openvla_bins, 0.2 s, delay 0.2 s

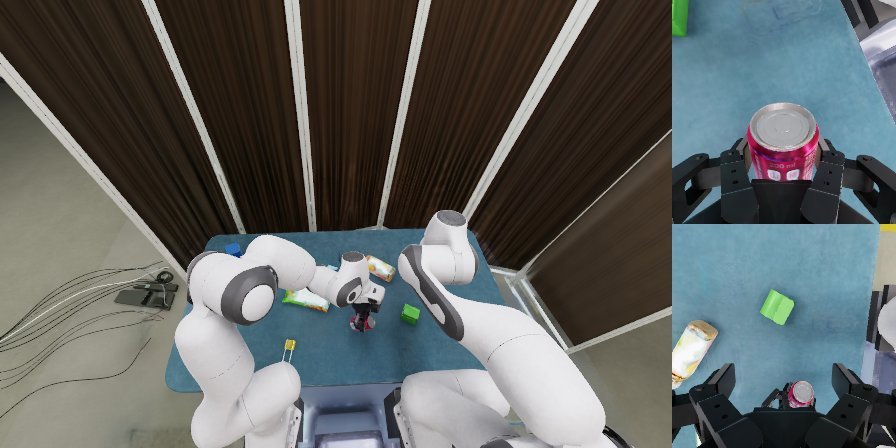R 276 200 909, -2 66 75, 4 75 -66, 85. L 110 378 1044, 17 84 52, -40 54 -74, 50. Camera 1128, 0 -63 -77

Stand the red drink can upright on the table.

128 128 128 128 128 128 255 131 115 138 117 153 125 31
